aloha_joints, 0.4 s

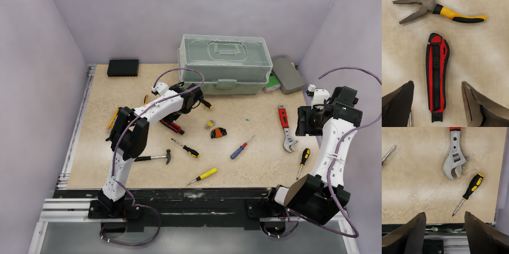R joints -28 72 73 -66 -12 -26, 235 -411 216, 47 -1 -88, -1 -100 1, 48. L joints -38 126 104 -66 -43 -89, 392 110 85, 43 54 -73, 79 -62 0, 62. Camera -161 15 972, 48 -1 -88, -1 -100 0
[-0.660, 2.191, 1.812, -1.155, -0.748, -1.558, 0.68, -0.480, 1.259, 1.278, -1.145, -0.208, -0.457, 0.52]

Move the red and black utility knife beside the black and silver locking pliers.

[-0.661, 2.203, 1.674, -1.011, -0.754, -1.573, 0.67, -0.480, 1.259, 1.278, -1.145, -0.208, -0.457, 0.54]
